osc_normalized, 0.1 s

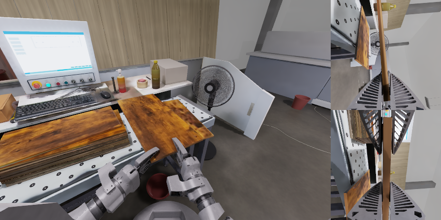R 212 -27 174, 95 31 9, -7 -6 100, 20. L 154 57 175, 77 -64 3, -8 -5 100, 20. Base. Camera -224 23 615, 85 -1 -52, -1 -100 0

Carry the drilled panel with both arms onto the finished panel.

[0.006, -0.005, -0.006, 0.002, 0.002, -0.004, 1.00, 0.006, -0.005, -0.004, 0.000, 0.000, 0.000, 1.00, -0.001, -0.004, 0.000]
